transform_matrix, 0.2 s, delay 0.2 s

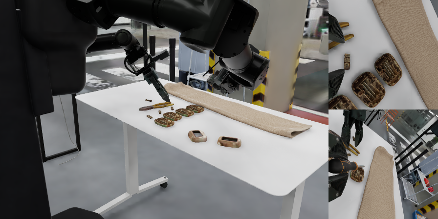R 482 -222 176, 50 77 -40, 50 -63 -59, 26. L 504 67 45, 45 -34 -83, -60 -80 0, 48. Camera -428 -941 500, 63 70 -35, 74 -67 0
right matrix: 0.710 0.500 0.496 0.482 -0.093 -0.632 0.770 -0.222 0.699 -0.592 -0.402 0.176; gripper: 0.026
left matrix: 0.660 -0.604 0.447 0.504 -0.500 -0.797 -0.338 0.067 0.560 0.000 -0.828 0.045; gripper: 0.048

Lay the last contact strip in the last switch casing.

right matrix: 0.710 0.500 0.496 0.482 -0.093 -0.632 0.770 -0.222 0.699 -0.592 -0.402 0.175; gripper: 0.000
left matrix: 0.798 -0.362 0.481 0.498 -0.297 -0.932 -0.209 0.108 0.524 0.024 -0.851 0.046; gripper: 0.049
